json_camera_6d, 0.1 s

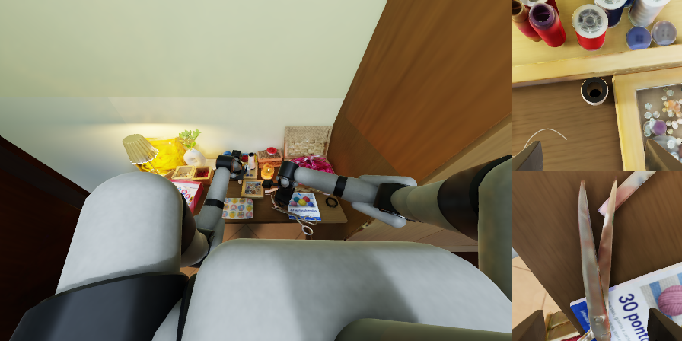R 132 151 699, 1 69 72, 45 -65 62, 50. L -101 25 781, 8 21 98, 99 11 -10, 49. Base. Camera 706, 1 -69 -73
{"right": {"position": [0.132, 0.151, 0.699], "rotation": [-0.893, -0.319, 0.318, 0.450, -0.647, 0.615], "gripper": 0.050}, "left": {"position": [-0.101, 0.025, 0.781], "rotation": [0.130, -0.972, 0.196, 0.988, 0.112, -0.103], "gripper": 0.049}, "base": [0.000, 0.000, 0.000]}

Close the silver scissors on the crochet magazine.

{"right": {"position": [0.131, 0.149, 0.706], "rotation": [-0.894, -0.323, 0.310, 0.447, -0.653, 0.611], "gripper": 0.050}, "left": {"position": [-0.101, 0.026, 0.781], "rotation": [0.130, -0.972, 0.196, 0.988, 0.112, -0.103], "gripper": 0.050}, "base": [0.000, 0.000, 0.000]}
